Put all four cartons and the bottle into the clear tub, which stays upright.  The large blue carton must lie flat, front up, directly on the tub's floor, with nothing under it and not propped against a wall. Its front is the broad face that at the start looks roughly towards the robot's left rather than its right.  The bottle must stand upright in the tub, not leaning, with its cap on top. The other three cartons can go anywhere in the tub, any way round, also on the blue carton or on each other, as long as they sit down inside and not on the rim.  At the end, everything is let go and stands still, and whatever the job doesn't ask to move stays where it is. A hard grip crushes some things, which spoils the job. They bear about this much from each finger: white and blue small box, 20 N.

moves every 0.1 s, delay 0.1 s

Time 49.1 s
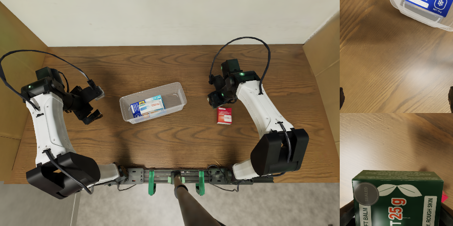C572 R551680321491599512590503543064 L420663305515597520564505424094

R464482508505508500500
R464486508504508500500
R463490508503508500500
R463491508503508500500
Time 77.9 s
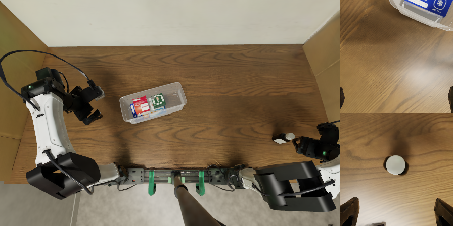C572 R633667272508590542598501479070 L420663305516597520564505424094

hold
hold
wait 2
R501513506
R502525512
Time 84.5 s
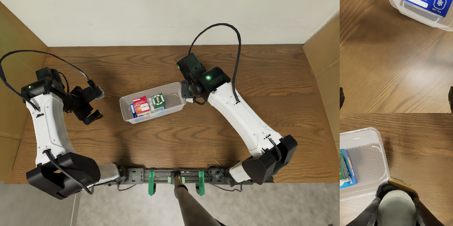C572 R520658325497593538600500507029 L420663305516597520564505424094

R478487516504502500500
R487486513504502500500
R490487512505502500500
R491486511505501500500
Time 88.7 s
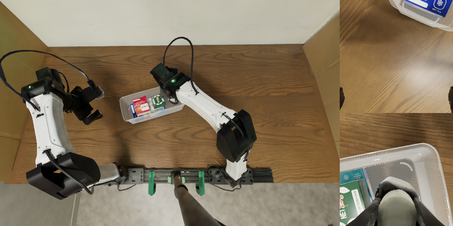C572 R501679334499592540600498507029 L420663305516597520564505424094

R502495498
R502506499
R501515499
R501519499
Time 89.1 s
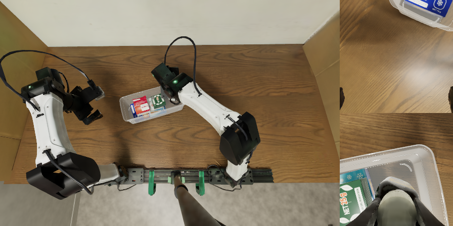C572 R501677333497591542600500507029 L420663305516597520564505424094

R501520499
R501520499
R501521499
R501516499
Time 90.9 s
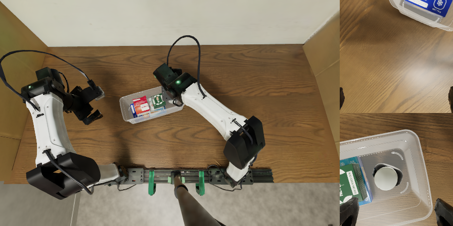C572 R505671329500592540600498506074 L420663305516597520564505424094

R517491494
R516497495499499500516
R515498496500499500516
R515495496500499501508
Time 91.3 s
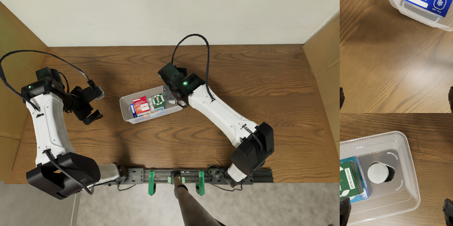C572 R509669327500591541600498506089 L420663305516597520564505424094

R513492496
R512492497
R512494496
R512495496
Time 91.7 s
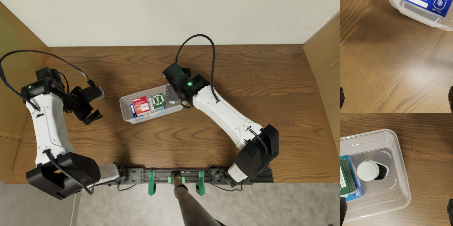C572 R513668327500591541600498505093 L420663305516597520564505424094

R509495496
R505495497
R503495497
R503495497
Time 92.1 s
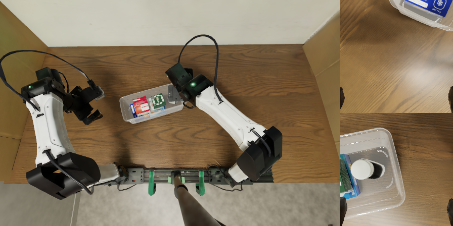C572 R515668326500591541600498505093 L420663305516597520564505424094

R503496497
R503495497
R502496499
R501497499
hold
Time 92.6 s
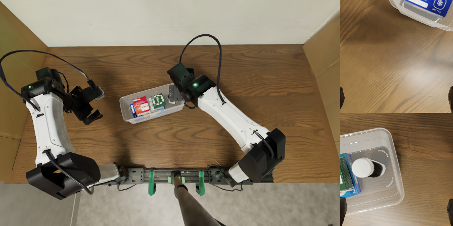C572 R515667326498591541600499506093 L420663305516597520564505424094

hold
hold
hold
hold
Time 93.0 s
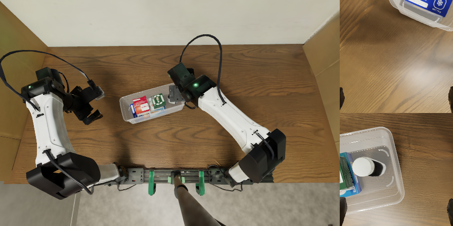C572 R515667325498591541600499507093 L420663305516597520564505424094

hold
hold
hold
hold
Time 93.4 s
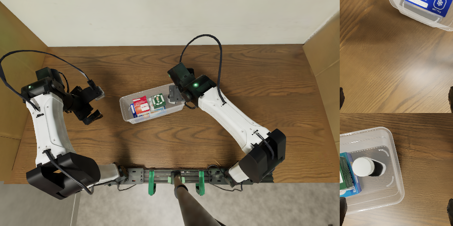C572 R515667325498591541600499507093 L420663305516597520564505424094

hold
hold
hold
hold
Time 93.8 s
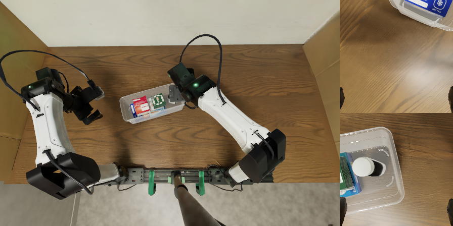C572 R515667325498591541600499507093 L420663305516597520564505424094

hold
hold
hold
hold
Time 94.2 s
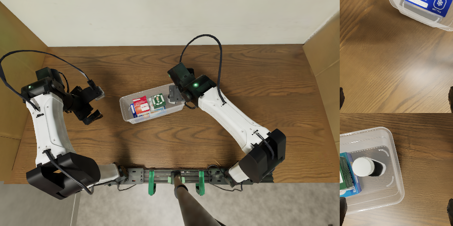C572 R515667325498591541600499507093 L420663305516597520564505424094

done
